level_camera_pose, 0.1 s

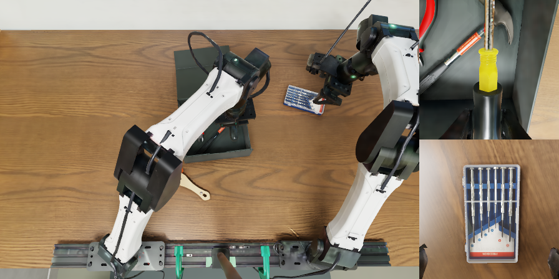R 334 686 401, -29 95 9, 33 1 94, 90. L 65 670 281, 7 100 0, 99 -7 13, 19. Camera 789, 0 94 33, 100 0 0
R584671350471595509533501594090 L516668320507600500599493513019

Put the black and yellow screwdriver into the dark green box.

R583675350472596508533501594091 L516670320507600501599493513000
